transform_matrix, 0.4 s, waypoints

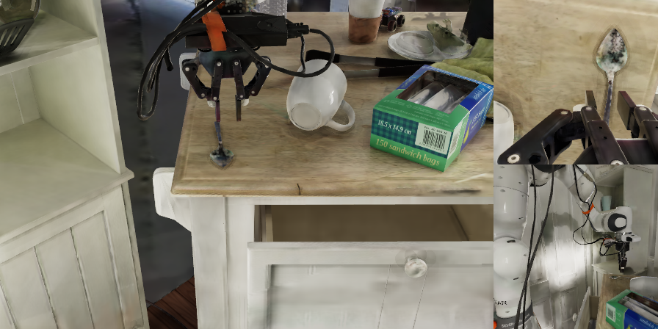R 554 -39 64, -1 1 -100, 69 73 0, 29. Camera 20 538 485, 54 -63 -55, -76 -65 0
matrix: -0.727 0.687 -0.012 0.554 0.687 0.727 0.005 -0.039 0.012 -0.004 -1.000 0.064; gripper: 0.029

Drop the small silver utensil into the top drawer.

matrix: -0.726 0.688 -0.004 0.566 0.688 0.726 0.002 -0.033 0.004 -0.002 -1.000 0.009; gripper: 0.024
